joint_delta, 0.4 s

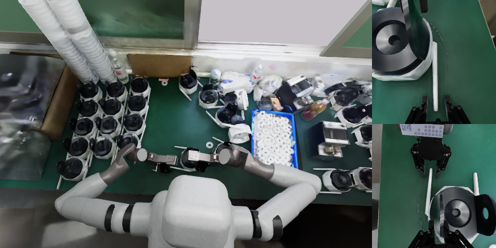R joints 56 56 -76 -133 43 57 26, 253 -26 106, 4 53 -85, 100 -6 0, 13. L joints -12 60 41 -122 -6 27 -60, 247 100 25, -8 -59 -80, -99 14 0, 29. Camera 30 34 1145, 40 0 -92, 4 -100 2

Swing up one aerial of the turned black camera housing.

R501500500500501500500487 L504502499499499501505471
